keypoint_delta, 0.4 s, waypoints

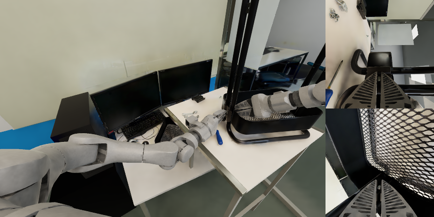R 326 441 545, -49 63 60, 1 69 -72, 10. L 280 444 546, 76 3 65, 2 -100 3, 8. Base. Head 13 36. Camera 547, -5 58 81, 100 9 0

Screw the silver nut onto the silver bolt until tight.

R499499499500506493500495505 L500500500500504500500495500 B500500500 E501500
